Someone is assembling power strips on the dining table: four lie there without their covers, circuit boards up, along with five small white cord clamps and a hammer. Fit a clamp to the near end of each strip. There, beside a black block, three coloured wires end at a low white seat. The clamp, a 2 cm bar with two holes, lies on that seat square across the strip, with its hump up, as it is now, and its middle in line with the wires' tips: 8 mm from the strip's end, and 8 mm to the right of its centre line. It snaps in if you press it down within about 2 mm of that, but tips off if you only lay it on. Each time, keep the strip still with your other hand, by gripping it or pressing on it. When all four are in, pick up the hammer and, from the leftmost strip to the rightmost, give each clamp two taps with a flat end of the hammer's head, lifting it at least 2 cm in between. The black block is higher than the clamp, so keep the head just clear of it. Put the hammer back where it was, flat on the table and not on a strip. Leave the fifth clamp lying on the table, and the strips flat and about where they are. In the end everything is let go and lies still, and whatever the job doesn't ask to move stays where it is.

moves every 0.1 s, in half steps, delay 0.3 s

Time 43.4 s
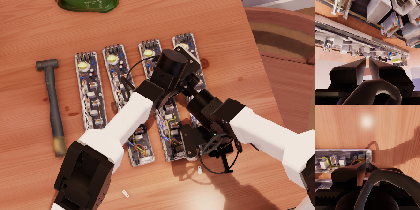C571 R533774316500600500520500402006 L521771365548572550429498570007

R500514500 L495512497
R498506500 L495510497
R500506500 L497510495
R500506500 L495512495
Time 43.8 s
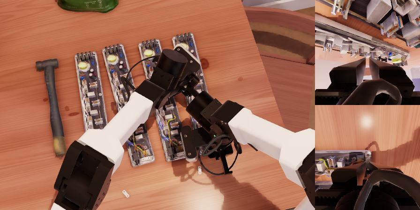C571 R533775316500600500520500402006 L521771365548572550429498570007

R500506500 L495512495
R500506500 L497510495
R500506498 L495512495
R500506498 L495512495
R500506500 L497510495
R500502500500500500514 L495512497
R500500500500500500507 L495512495
L499500498
L502488500
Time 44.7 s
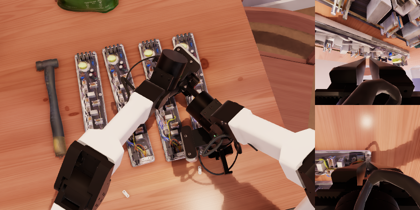C571 R533775316500600500520500402009 L521771365549571550429498570007

L499466498491488502500
L497444495487478501500
R500476500502506509500 L490438483484468498513
R500454502502514519500 L485436470485464494513
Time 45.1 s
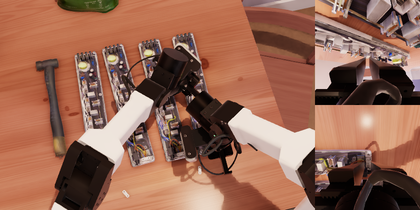C571 R533776316500600500520500402013 L520771364546575548428500569007

R491452512502518527495 L474454455485464494507
R482462522499520529495 L468470447487464495500
R483476520499514522500 L478476464493474494500
R476480531501514523500 L479476466495474495500
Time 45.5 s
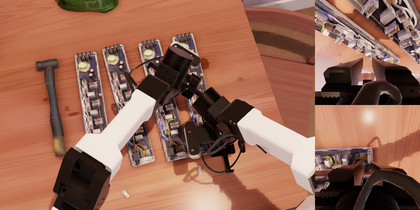C571 R532769317490599502513503401010 L516765357534582545415507552019

R469482542502516527500 L476476457493470494500
R472486538503514523500 L481474469497474495500
R472484538503514523500 L481474467495474495500
R469482544502516527500 L474480455493470496500
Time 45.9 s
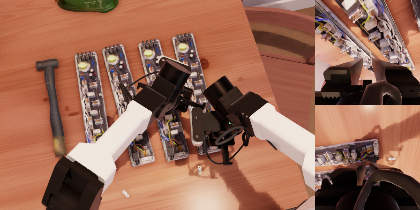C571 R529765323475597504502504400006 L509766346525587542407510535019

R472484538503514523500 L478478464495476495500
R472484540503514523500 L478478464495474495500
R468480548502516527500 L474480456493470494500
R474482541503514523500 L477478466495476497500
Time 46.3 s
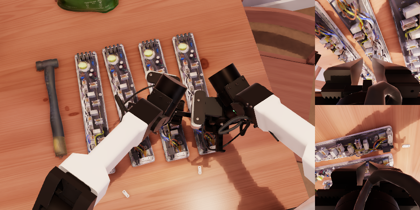C571 R524763330462592508492505400006 L503766337518591538402511519019

R472482540503514523500 L480480464495476497500
R468480546502516527500 L472482454491470496500
R474482541503514523500 L478482464495474497500
R473480543503514523500 L478482464495474497500
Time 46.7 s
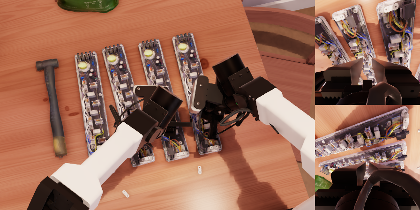C571 R520761338451586512482504402006 L497767327512594532401512502019

R468478548502516527500 L472484454493470496500
R474482541503514523500 L476484463495474497500
R484486523503506513500 L478484464495474497500
R494492509503502505500 L472486454493470496500
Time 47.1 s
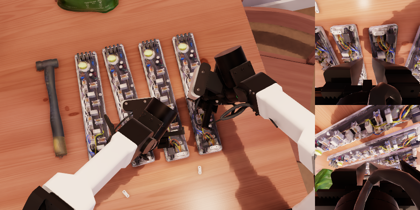C571 R514758347439577519470500405006 L490767316506597524402510482019

R497496505 L478484462495476497500
R497496503 L479486460493476496500
R497498503 L476490453491472494500
R497498503 L482488463493476494500
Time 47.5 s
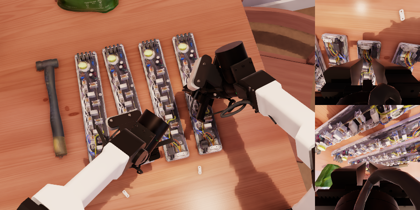C571 R513757348437575521468500405006 L484767307501598518406507467019

L483496467493474496500
L483502469493474496500
L484504471493474494500
L492506484495478495500
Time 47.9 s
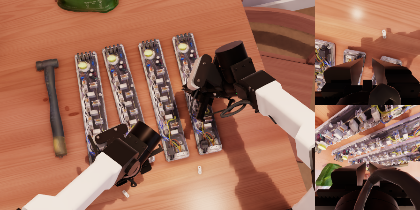C571 R513756349437574521468500405006 L480769298500600510412504453019

L498508493497484495500
L502508500499488496500
L503504503501490496500
L503502505503490497500
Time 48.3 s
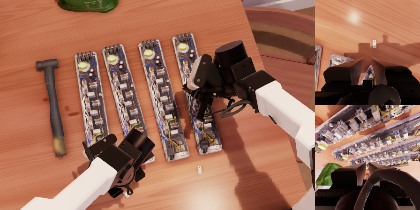C571 R513756349436574522468500405006 L476772292499600502419500441019

L503502505503490497500
L503502505503492495500
L503500503503492495500
L504496507503494495500
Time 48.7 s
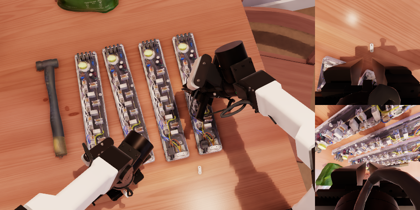C571 R513756349436574522468500405006 L475776291498600499423498437019

L506492510505496495500
L507490512505498497500
L507488512505498497500
L506488510505500497500
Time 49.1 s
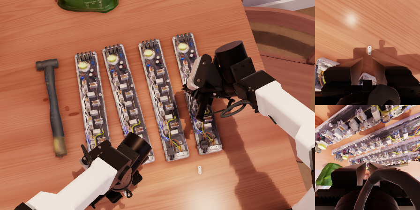C571 R513756349436574522468500405006 L475777290499600497425497434019

L506488508505500497500
L504490507
L503494505
L501496502
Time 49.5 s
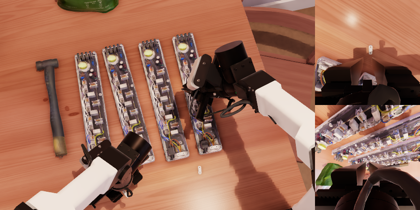C571 R513756349436574522468500405006 L475776291500600498425499434019

hold
hold
hold
L504504491
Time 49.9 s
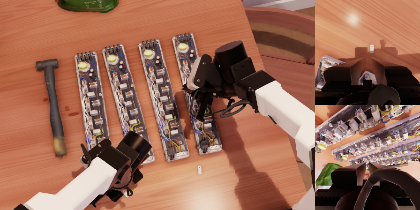C571 R513756349436574522468500405006 L476776291500600499425499434019

L505508481
L505510479
L503506488
L504506493
L502508492
L502510490
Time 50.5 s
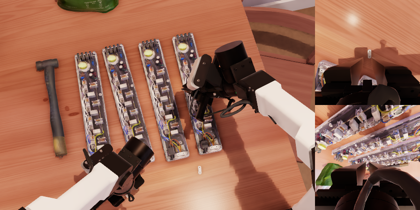C571 R513756349436574522468500405006 L477777288500600499425499434019

L501512494
L500514498
L500512498
L500506500
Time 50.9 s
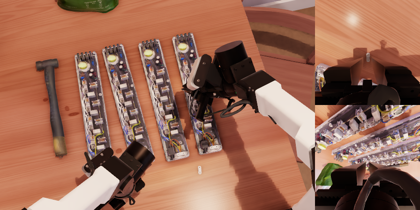C571 R513756349436574522468500405006 L477779286500600499425499434019

hold
L500502500502500500495
L500502500502500500495
hold
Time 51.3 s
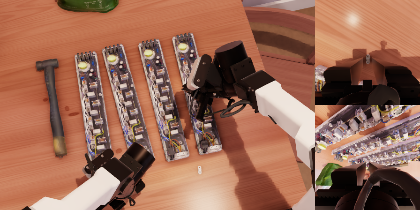C571 R513756349436574522468500405006 L477780286500600499425500434019

hold
hold
hold
L500500500500500500485
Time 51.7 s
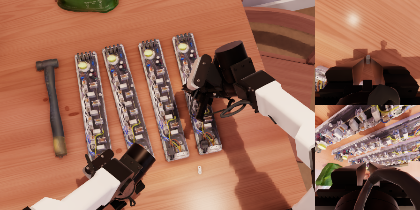C571 R513756349436574522468500405006 L477780286500600500425500434015

L500500500500500500485
L500500500500500500495
L500500500500500500494
L500500500500500500495
hold
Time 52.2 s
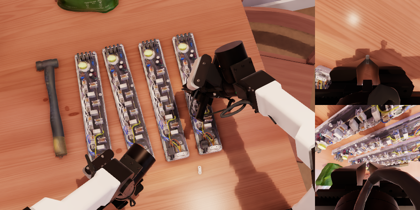C571 R513756349436574522468500405006 L477780286500600500424500435006

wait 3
L500490500500516500494
L500480500500532500494
R471504501 L500474500500542500494
R440508502 L499474498498544501494
R448504504 L497482495498532501494
R449504506 L497484495498528501494
R440506510 L499482498500528500494
